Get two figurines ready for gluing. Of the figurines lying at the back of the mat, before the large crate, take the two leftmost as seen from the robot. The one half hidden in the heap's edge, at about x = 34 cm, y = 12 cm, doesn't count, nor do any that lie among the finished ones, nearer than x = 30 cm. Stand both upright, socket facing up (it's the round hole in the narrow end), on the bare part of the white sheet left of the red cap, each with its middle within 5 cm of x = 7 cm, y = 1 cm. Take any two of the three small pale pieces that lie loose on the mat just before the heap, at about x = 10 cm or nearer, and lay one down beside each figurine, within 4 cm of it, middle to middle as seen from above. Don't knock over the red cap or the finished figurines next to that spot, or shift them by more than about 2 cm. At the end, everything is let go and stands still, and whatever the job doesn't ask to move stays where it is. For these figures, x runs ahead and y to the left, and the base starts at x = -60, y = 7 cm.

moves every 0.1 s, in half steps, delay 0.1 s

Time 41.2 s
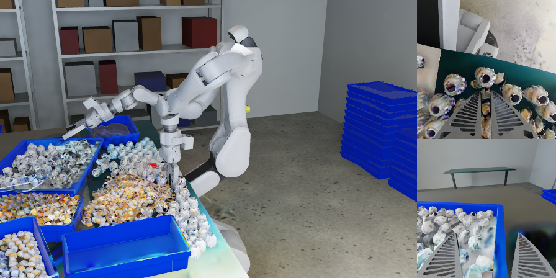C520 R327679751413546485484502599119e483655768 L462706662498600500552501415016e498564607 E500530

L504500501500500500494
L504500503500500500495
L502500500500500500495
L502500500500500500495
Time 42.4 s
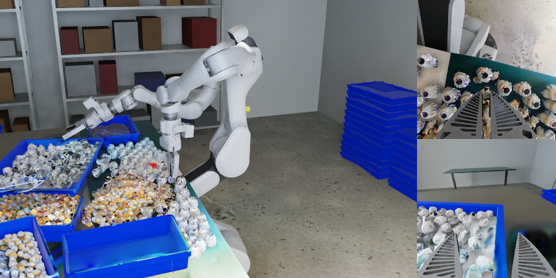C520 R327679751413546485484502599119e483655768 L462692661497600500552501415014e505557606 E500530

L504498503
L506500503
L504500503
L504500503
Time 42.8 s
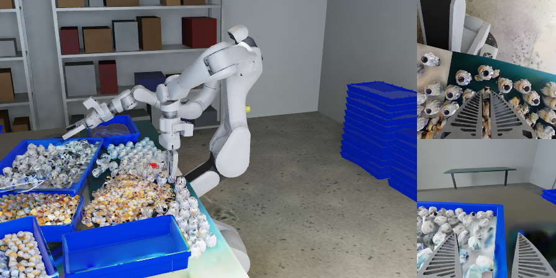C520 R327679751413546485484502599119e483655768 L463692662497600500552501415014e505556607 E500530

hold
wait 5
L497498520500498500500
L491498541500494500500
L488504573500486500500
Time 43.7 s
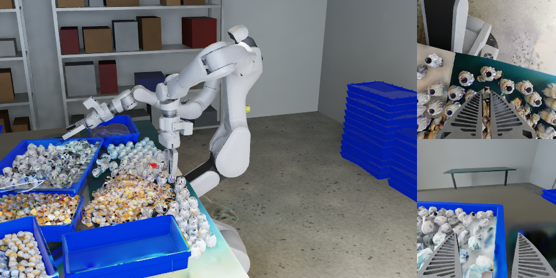C520 R327679751413546485484502599119e483655768 L461691666497600500554502416014e499555610 E500530

L486506595500482498500
L491512606499482496500e385494584
L488514611498480498500e387508593
L482512611496480499500
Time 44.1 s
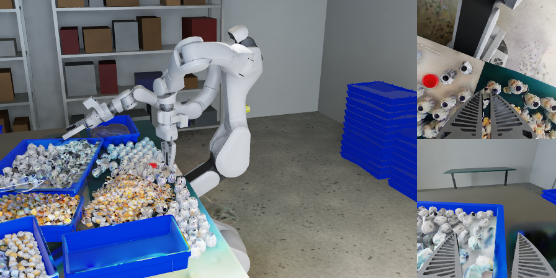C520 R327679751413546485484502599119e483655768 L457690689497600501566503425014e481554624 E500530

L482512611496478497500
L481518604498480500500
L482522598500482500500
L490544561500490500500
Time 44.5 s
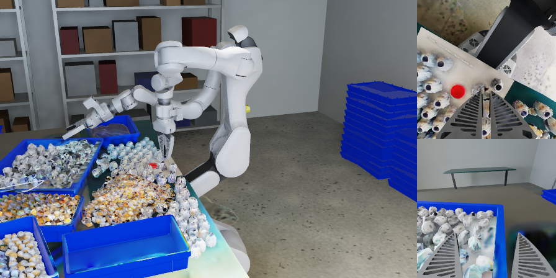C520 R327679751413546485484502599119e483655768 L452692711498600500576502436014e465560641 E500530

L496566526498496500500
L499560506
L494546501e491540507
L492532499e496530499
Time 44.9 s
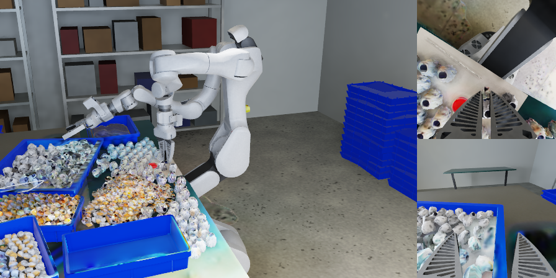C520 R327679751413546485484502599119e483655768 L452703715498600500577501436014e460568648 E500530

L497522495
L493512495
L492506497
L490502498
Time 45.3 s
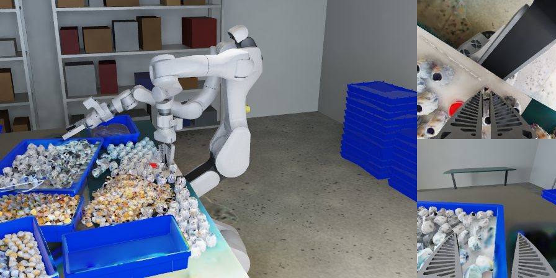C520 R327679751413546485484502599119e483655768 L453705714499600499577500437014e459571648 E500530

L490502498
L490502498
L490502498
L492502497
L496500497
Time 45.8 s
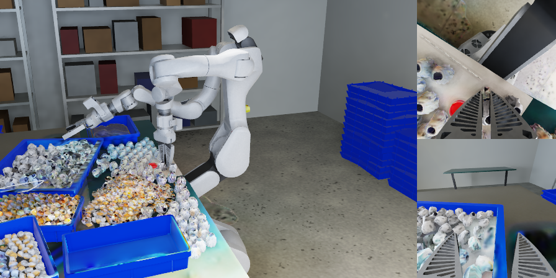C520 R327679751413546485484502599119e483655768 L452706714498600499578501437014e459571648 E500530

hold
hold
L498500500502500500514
L498500502502498500509
L502478502
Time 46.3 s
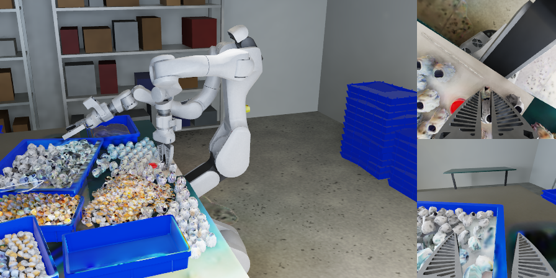C520 R327679751413546485484502599119e483655768 L451706714498600500578502437023e460570647 E500530

L504458503
L506434491500498500514
L507420483500496500514
L522444441500480500508
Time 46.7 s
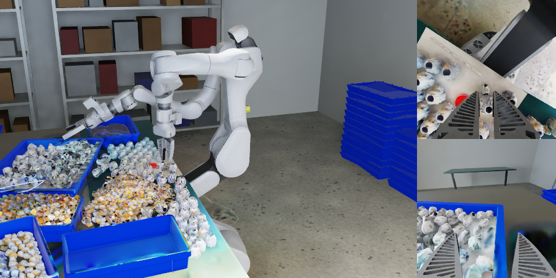C520 R327679751413546485484502599119e483655768 L452696714498600500578502438032e462566644 E500530

L538472403498464500500
L547488386500458500500
L547492386500458500500
L549492386500458498500
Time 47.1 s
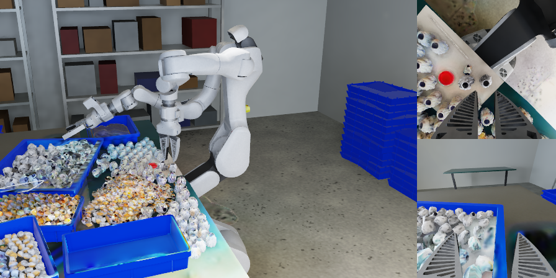C520 R327679751413546485484502599119e483655768 L461691692498600499592502461035e475564625 E500530

L547490386500458500500
L539490399502462500500
L529488411502466502500
L524486427502470502500
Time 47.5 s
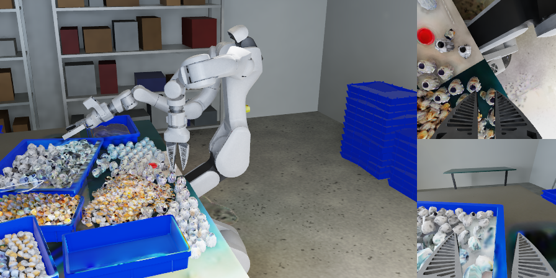C520 R327679751413546485484502599119e483655768 L471691670500600497599500486035e496565609 E500530

L519484436503474505500
L509486455503480505500e587492478
L494482475503486505500e558484491
L476482484501494508500
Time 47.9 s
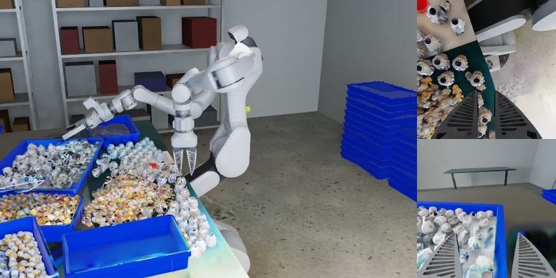C520 R327679751413546485484502599119e483655768 L477690659501600498600499501035e513565602 E500530

L482488497
L493494503
L499498504
L501500504
